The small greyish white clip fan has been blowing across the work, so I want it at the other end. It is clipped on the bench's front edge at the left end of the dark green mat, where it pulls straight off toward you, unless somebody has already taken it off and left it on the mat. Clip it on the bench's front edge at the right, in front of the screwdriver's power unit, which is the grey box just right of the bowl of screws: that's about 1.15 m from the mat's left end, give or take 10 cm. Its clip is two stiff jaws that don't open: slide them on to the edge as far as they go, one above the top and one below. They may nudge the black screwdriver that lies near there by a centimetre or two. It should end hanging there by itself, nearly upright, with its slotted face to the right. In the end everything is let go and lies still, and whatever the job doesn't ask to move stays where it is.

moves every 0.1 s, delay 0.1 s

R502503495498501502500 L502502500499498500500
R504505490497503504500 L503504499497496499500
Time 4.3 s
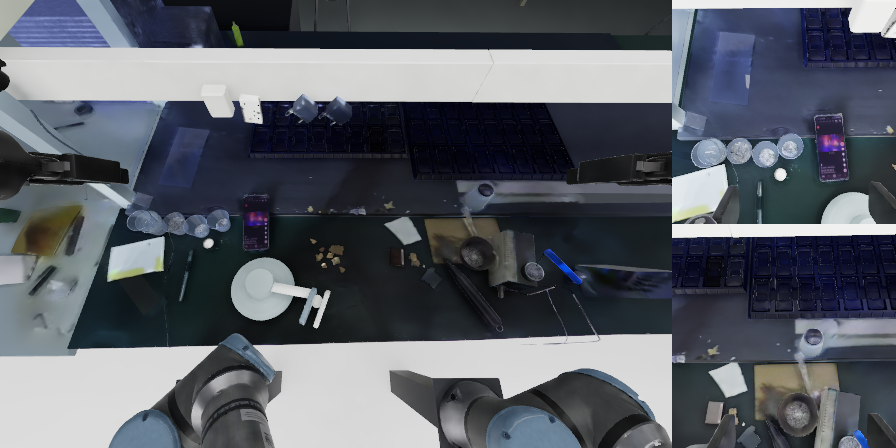C565 R598578307499587549600501500088 L417581307502588548600498501088

R509510481494506508500 L507509498495493499500
R512515473491509512500 L509513498492490498500
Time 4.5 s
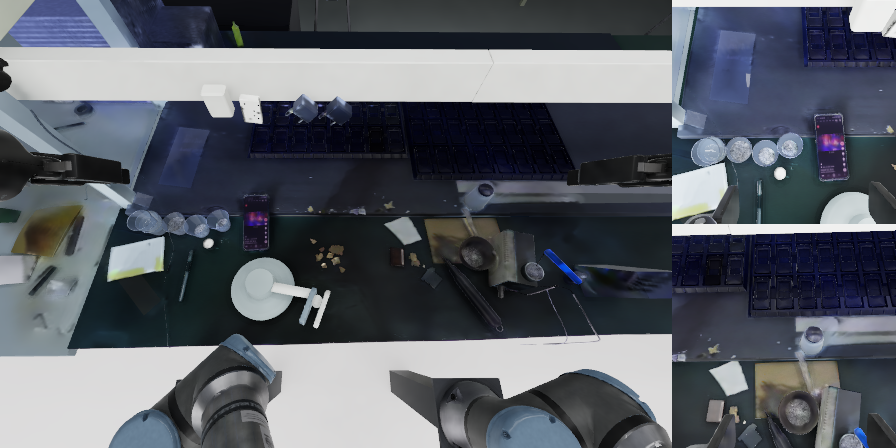C565 R598578305498588547600503499088 L418581307501588547600497503088

R518523463487513516500 L514519496489486498500
R522529456483516520500 L517525494487482498500
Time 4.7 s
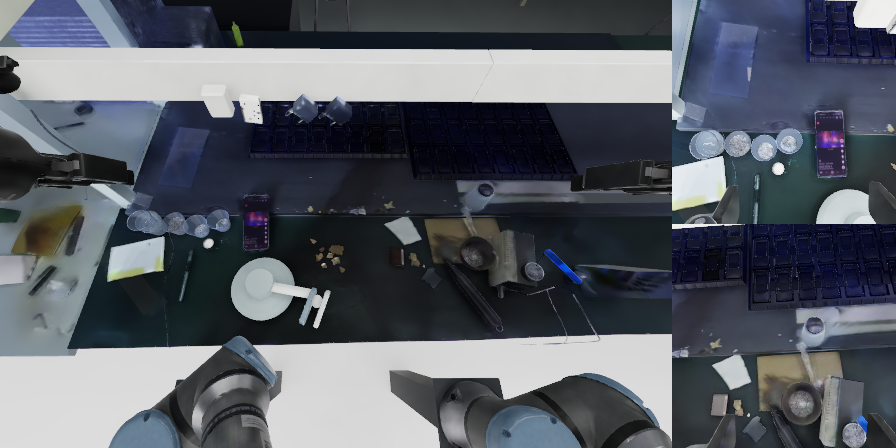C565 R600580302495590544600508494088 L419583306500590544600497507088

R529538451480519523500 L522532490485477498500
R534546448477521525500 L526539486483474499500
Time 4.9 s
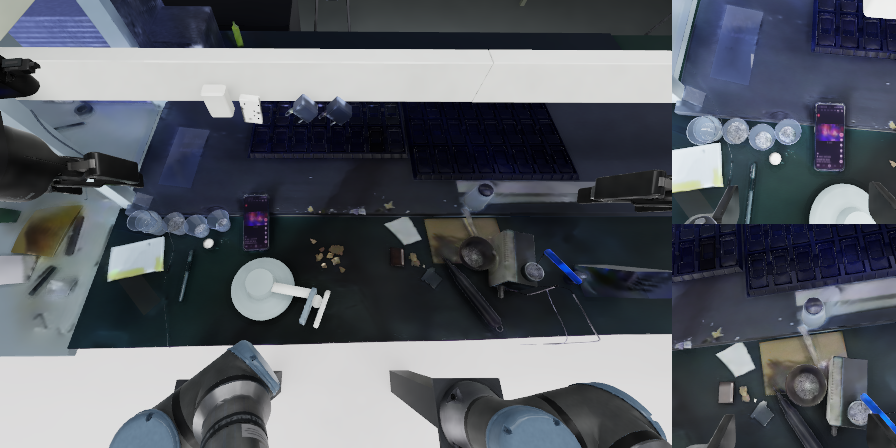C565 R602583298492592539598514489088 L421585306498592540599496513088

R542554448475523526500 L529546481482471500500
R548561449473524527500 L531551478482469501500
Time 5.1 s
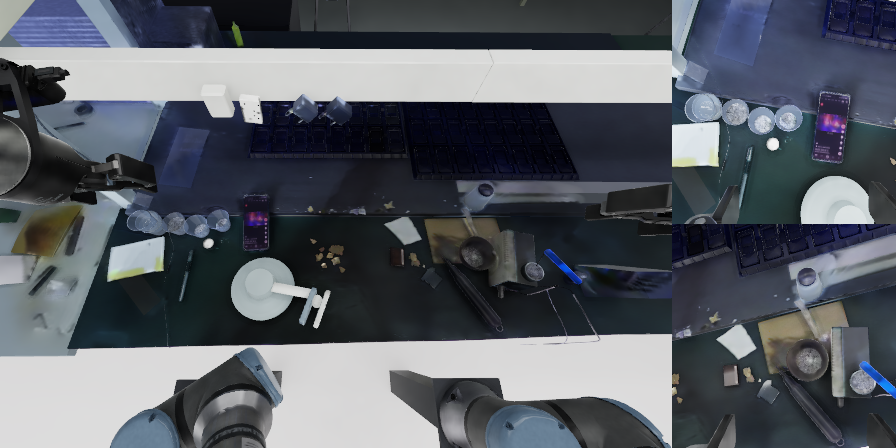C565 R608590290484594529594524476088 L424591304495595531596497527088

R555567450473524527500 L533555475481467502500
R561571450472524528500 L534557473481466503500
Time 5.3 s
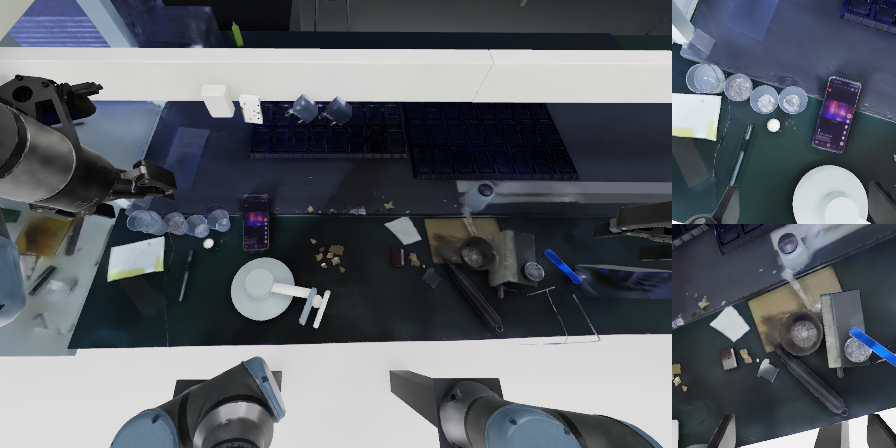C565 R614598284476595520588530464088 L428597301491597522592500539088

R564573448473523528500 L535559473481466503500
R565574446473523529500 L536559473481466503500
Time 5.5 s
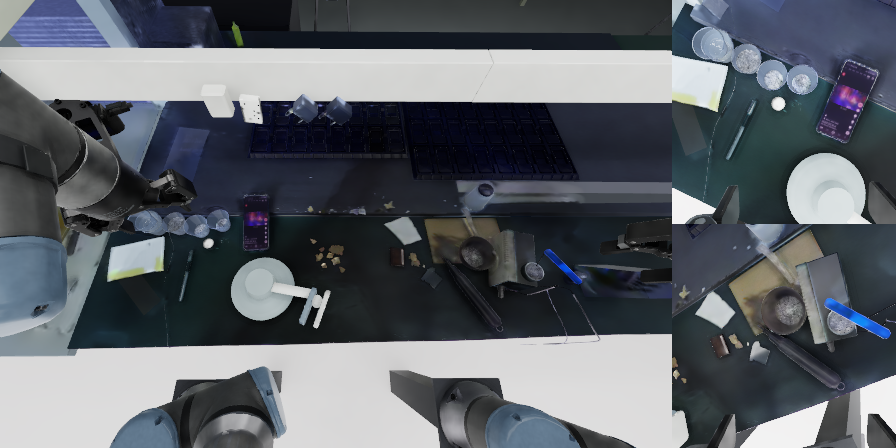C565 R619604280470594513583533454088 L431602299488598515587503549088

R564572443475523530500 L538558477481466502500
R562568442475523531500 L539556479481467501500
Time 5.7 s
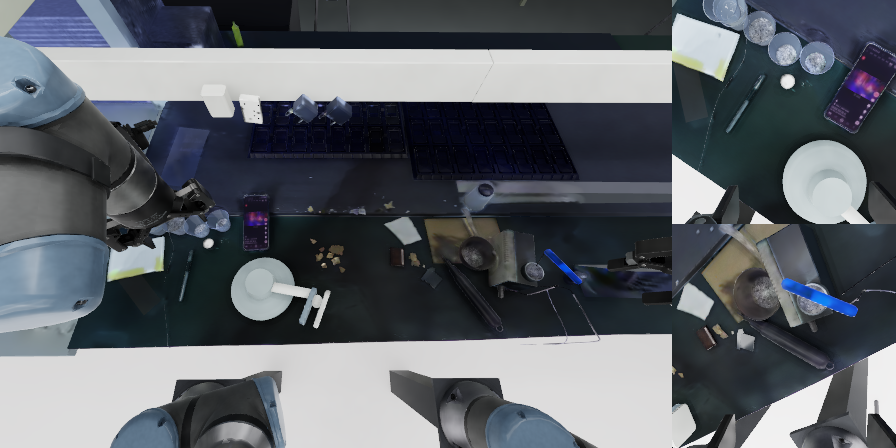C565 R629616272457590504571537440088 L437611295486599503577509563088

R558561444477524532500 L541553484480467500500
R554556445478524532500 L543551488480467499500
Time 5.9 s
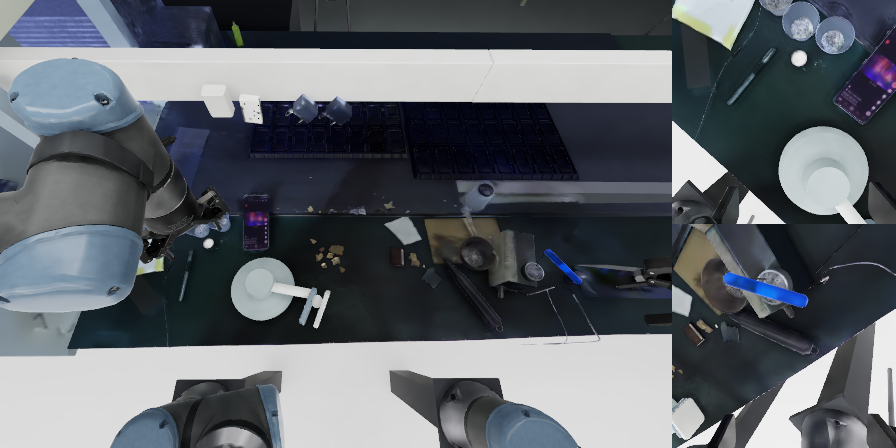C565 R635622267449586500563538432088 L440616293486599496570513570088

R551550449479525532500 L545548492479467499500
R548546451479526532500 L546545497479467499500
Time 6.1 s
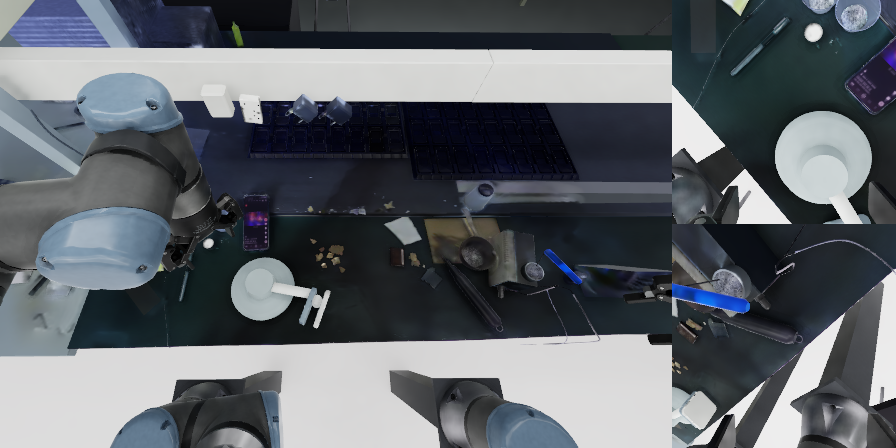C565 R642629260438578498550538423088 L445622292488598486560519578088

R546544454479526532500 L547543500479467499500
R545543456479526532500 L548542502479467499500
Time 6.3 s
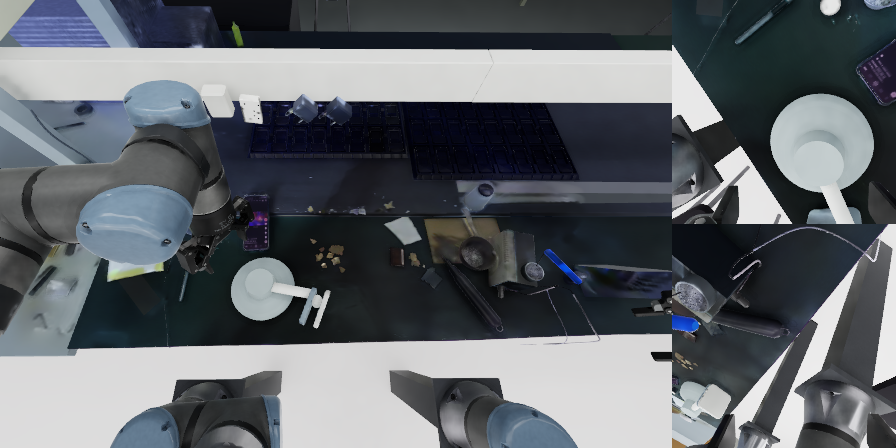C565 R649636253425567499533536413088 L452629291492596473546527584088

R544544459479526532500 L547540503479468499494
R543545461479526532500 L546539503479469499494
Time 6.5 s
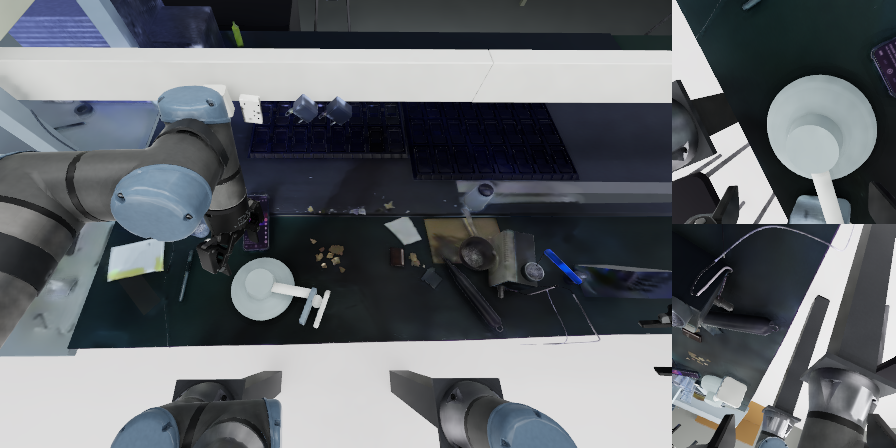C565 R653639249419559501522533408088 L457633291496594466538533587088

R541547464480524530500 L543537503480472500487
R538549467481523529500 L541535503481474500487
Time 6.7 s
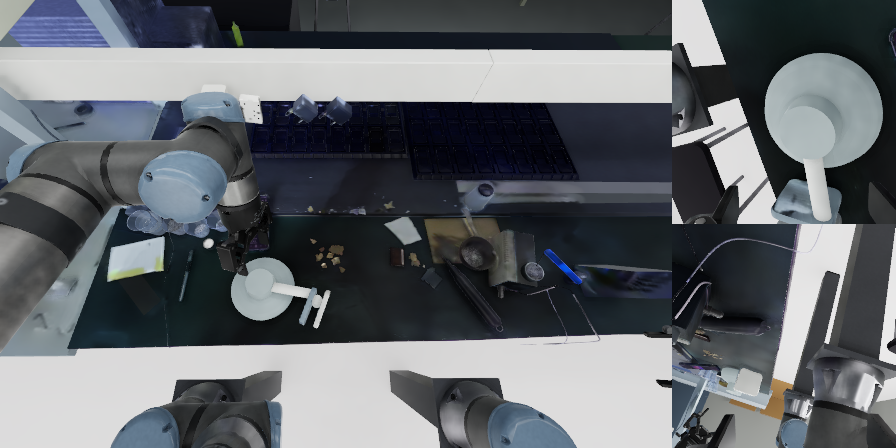C565 R659646243411545507505524403088 L463639292502590456524542588084

R532552471483520526500 L537533502483477500485
R527555476484518524500 L534531501485480500487
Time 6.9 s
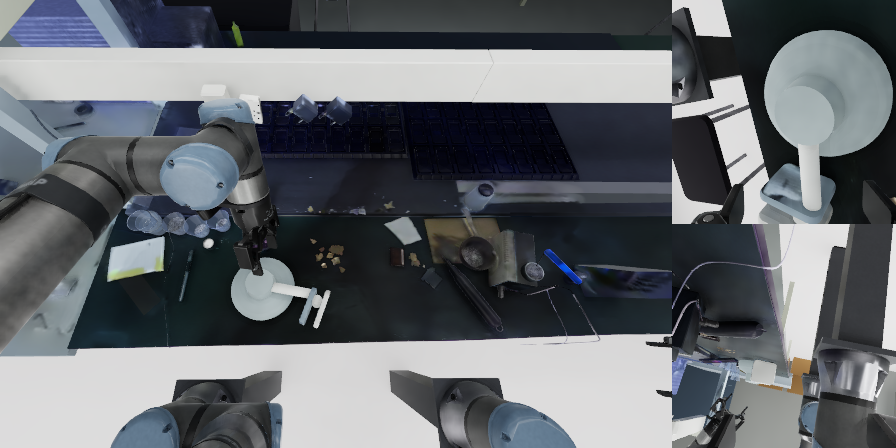C565 R663650240408538511496518402088 L467642292506587451517547587080

R520554482487514520500 L529530498487483500485
R514552488489511516500 L525528496489486501487
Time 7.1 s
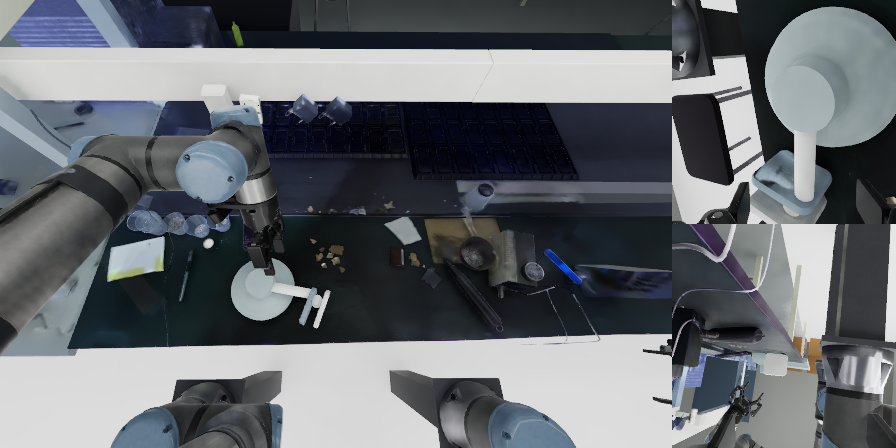C565 R666657237406529516487511401088 L471646292511584446509553584073

R507544494493507511500 L519525494492490501491
R503537498495505507500 L514522493495493501493
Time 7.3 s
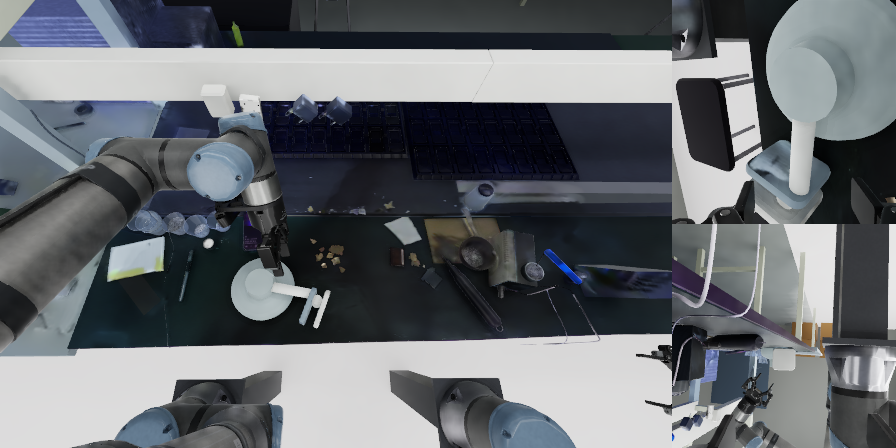C565 R668665235404522520481504402088 L475650292515581443503558582065

R501525500497503504500 L509516493497496500500
R500516501 L506510495498497500500
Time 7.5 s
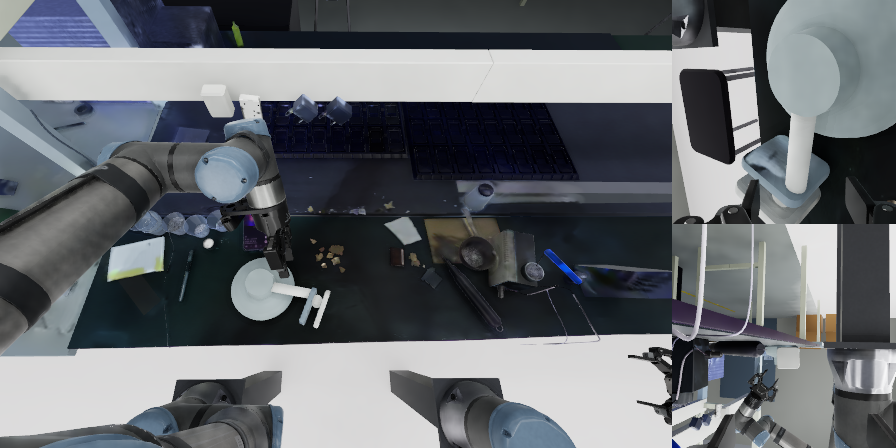C565 R669668235404520521479502402088 L476652291516580442501559581062

R500509501 L503506497
R500505501 L502503499
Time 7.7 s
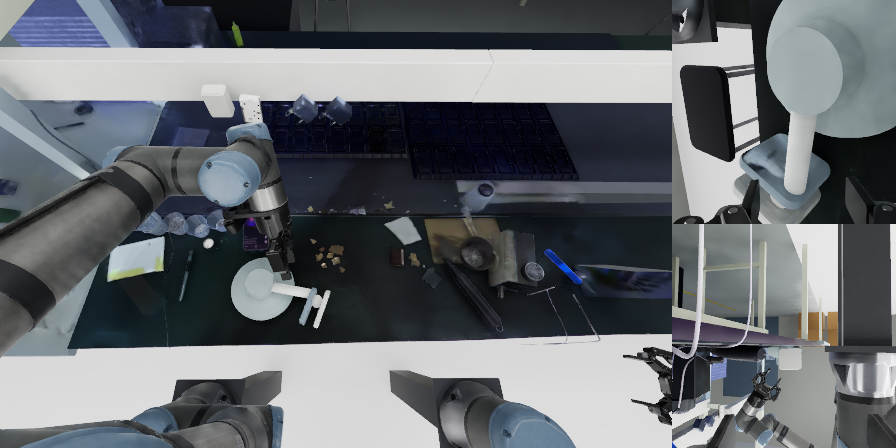C565 R669670235404519521478501402088 L477653290516579441500560580062

R500503500 L501502499
hold
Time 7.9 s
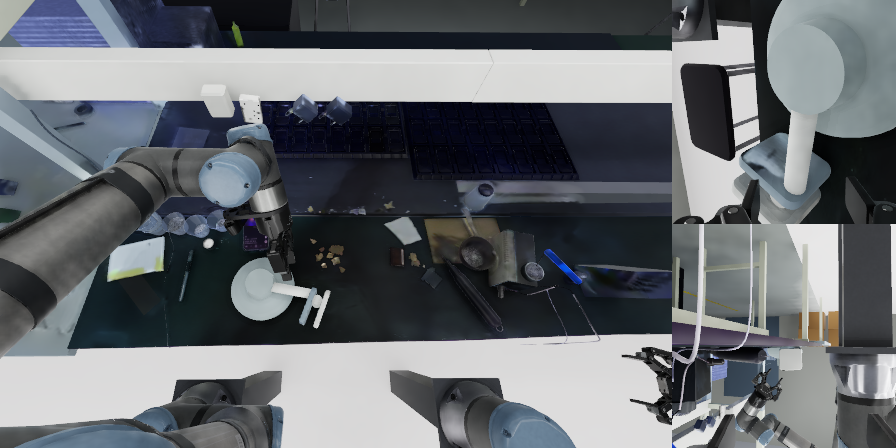C565 R669671235404519522478501402088 L477654290517579441499560580062

hold
hold
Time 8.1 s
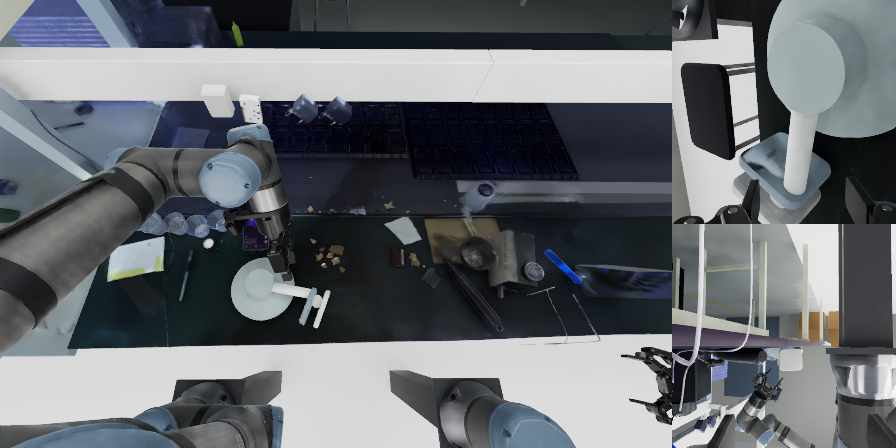C565 R669671235404519522478500402088 L477654290517579441499560580062

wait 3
L501506496
L502512492
L503523483
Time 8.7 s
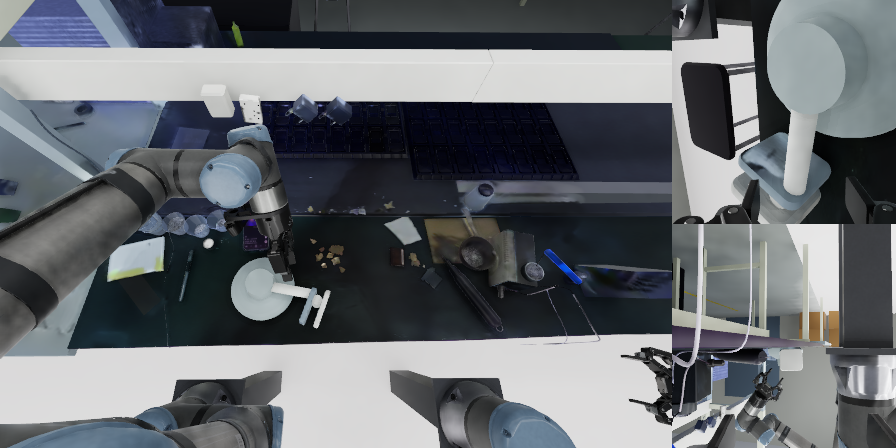C565 R669671235404519522478500402088 L477654290517579441499560580062

L505532476501501500500
L506537472
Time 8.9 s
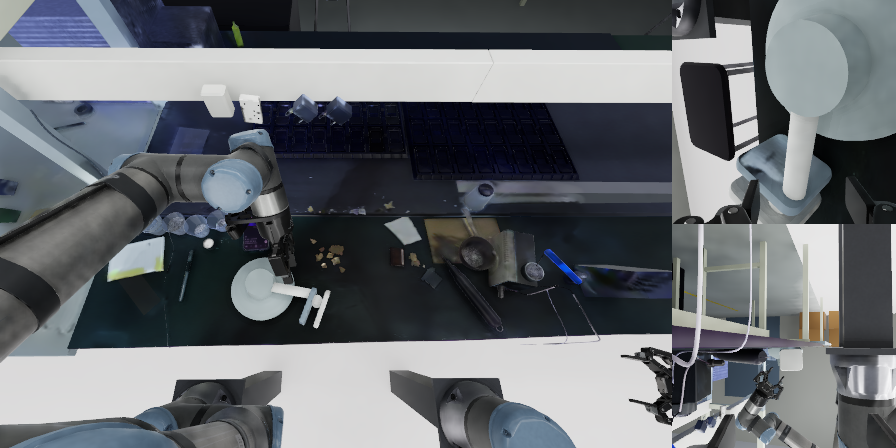C565 R669671235404519522478500402088 L478657288517579441499560580062

L507539471
L506535473
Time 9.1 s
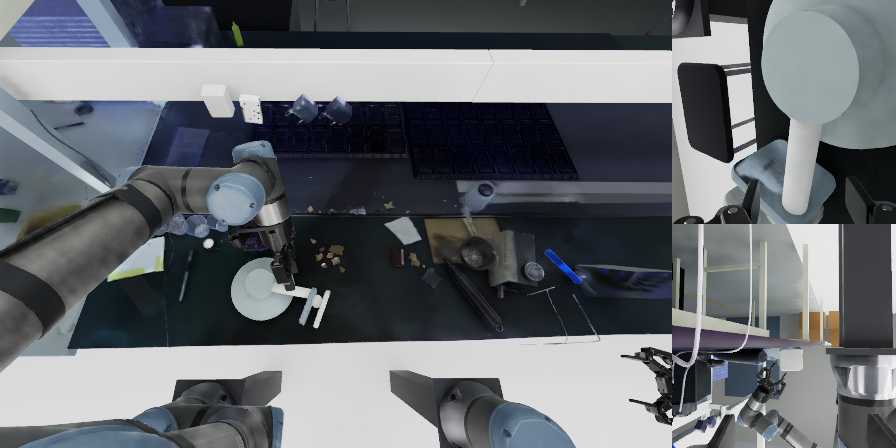C565 R669671235404519522478500402088 L478661285517579441499560580062

L506531476
L505525480
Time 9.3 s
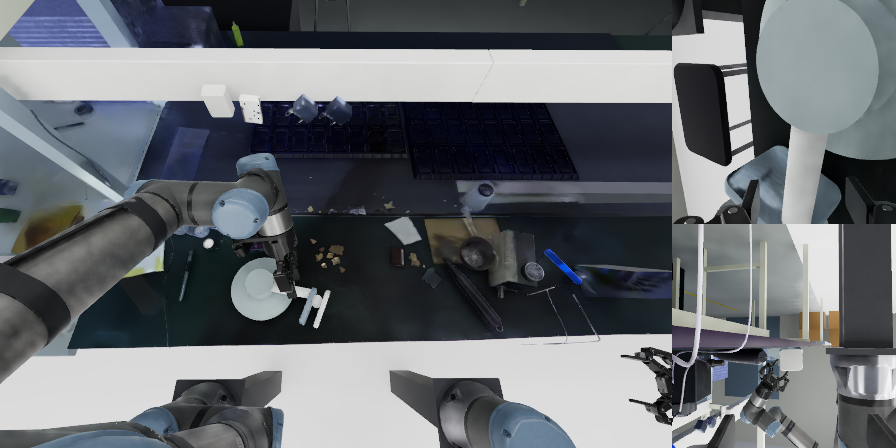C565 R669671235404519522478500402088 L479667281517579441500560580062

L505522483
L504515488
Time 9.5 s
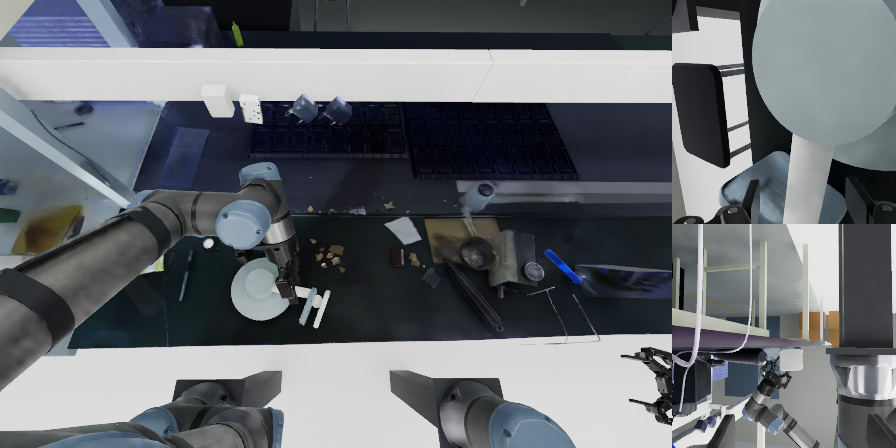C565 R668671235404519522478500402088 L480669279516579441500559580062

L502510493
L501505496
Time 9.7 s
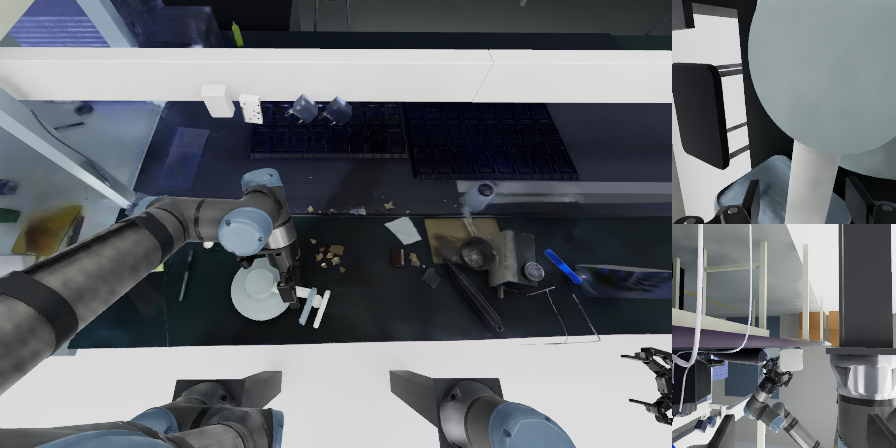C565 R668671235404519522478500402088 L480671277516579441500559580062

L501502498
hold
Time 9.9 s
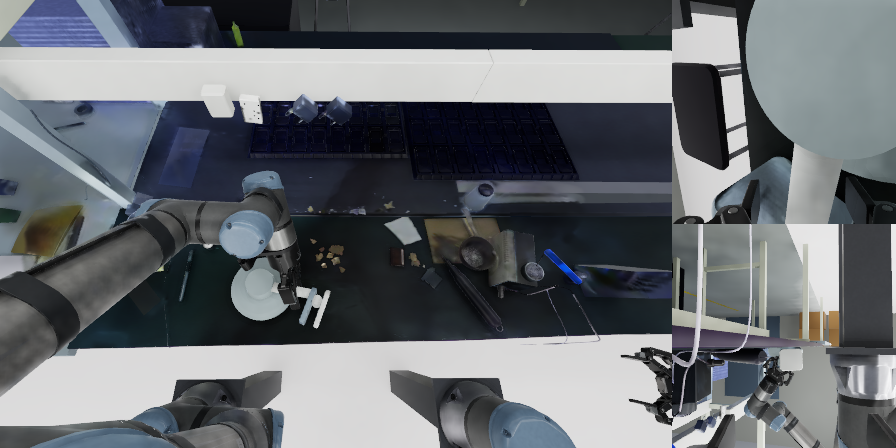C565 R668671235404519522478500402088 L480672277516579441500559580062

hold
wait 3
L500500500500500499460
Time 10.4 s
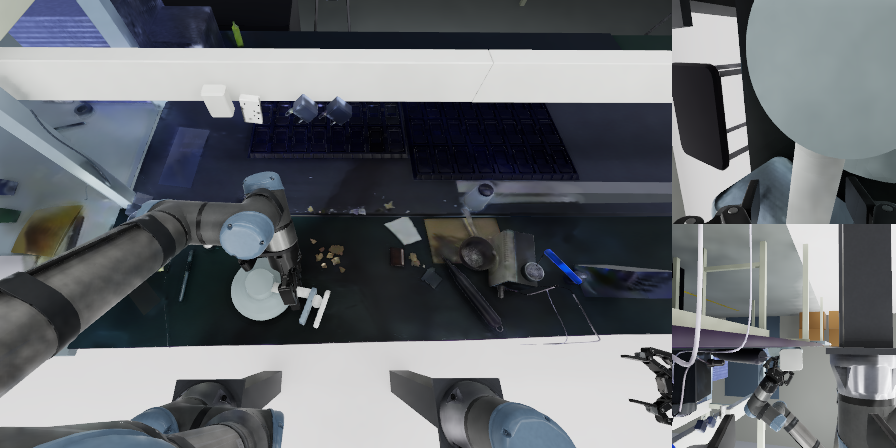C565 R668671235404519522478500402088 L481672277516579441500559580062

L500500500500500499460
L500500500500500499460
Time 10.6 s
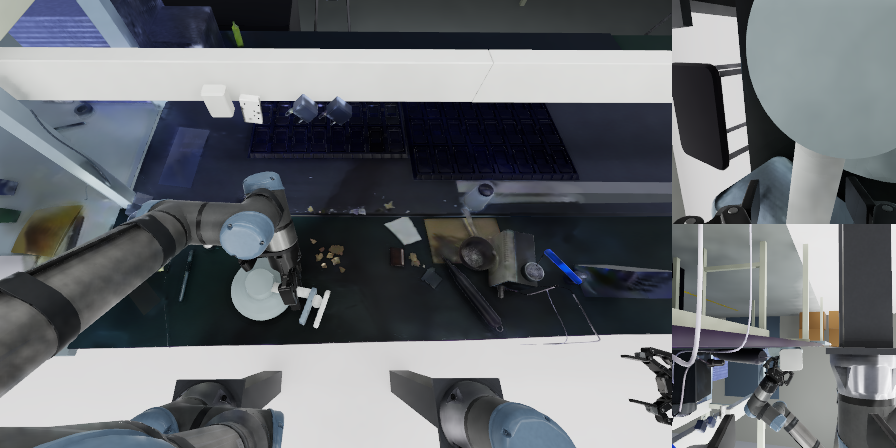C565 R668671235404519522478500402088 L481672276517579441500560580062

hold
L499500501500500500460
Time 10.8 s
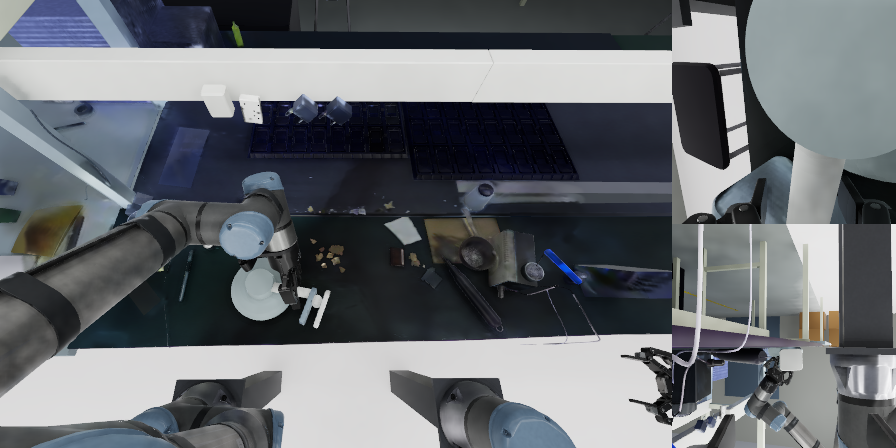C565 R668671235404519522478500402088 L481672276517579441500560580046

L499500501500500500461
L499500501500500501461
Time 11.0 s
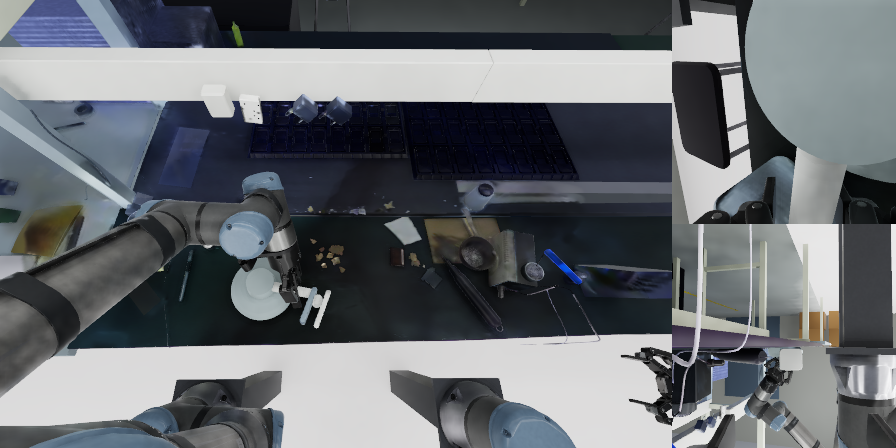C565 R668671235404519522478500402088 L481672276517579441500560580040

L499500501500500501461
hold
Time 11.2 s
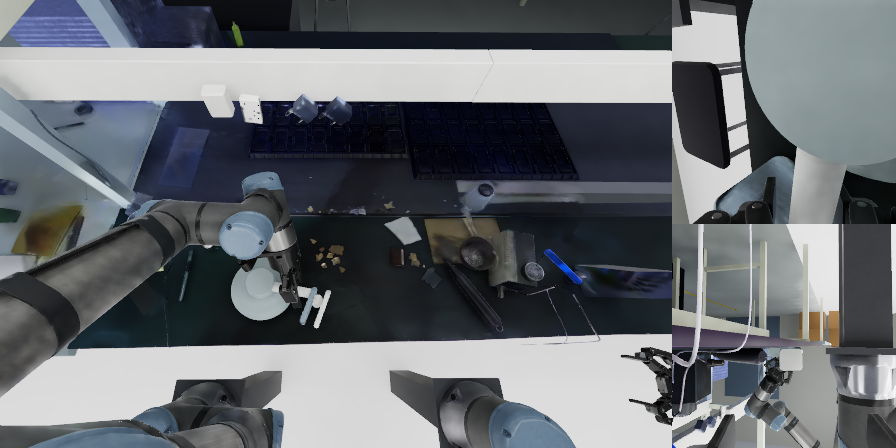C565 R668671235404519522478500402088 L481672276517579441500560580040

hold
hold
hold
